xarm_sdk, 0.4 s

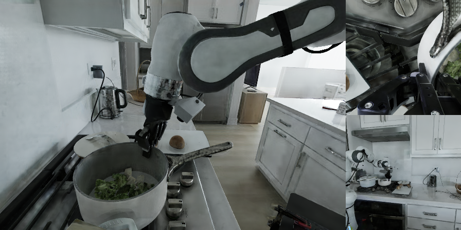R 533 321 143, 14 13 -98, -32 94 8, 7. Camera 225 584 408, 61 -71 -35, -75 -66 5
arm.set_servo_cartesian([533.0, 321.4, 143.1, 175.2, 9.8, -162.1])
arm.set_gripper_position(68)

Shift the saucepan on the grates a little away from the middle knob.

arm.set_servo_cartesian([577.6, 345.9, 142.6, 175.0, 9.7, -151.1])
arm.set_gripper_position(0)
